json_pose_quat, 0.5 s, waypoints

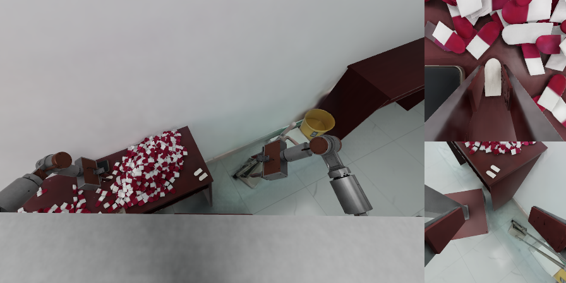R 389 -183 199, 9 56 -82, 99 -17 -1, 84. L 393 577 18, 16 -31 -94, -90 -44 -1, 21. Base. Camera 63 -1 974, 51 1 -86, 1 -100 -1
{"right": {"position": [0.389, -0.183, 0.199], "rotation": [0.196, -0.729, -0.615, -0.227], "gripper": 0.084}, "left": {"position": [0.393, 0.577, 0.018], "rotation": [0.089, 0.836, -0.519, 0.153], "gripper": 0.021}, "base": [0.000, 0.000, 0.000]}

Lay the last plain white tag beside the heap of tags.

{"right": {"rotation": [0.196, -0.729, -0.616, -0.227]}, "left": {"position": [0.392, 0.575, 0.041], "rotation": [0.090, 0.836, -0.520, 0.153], "gripper": 0.019}}
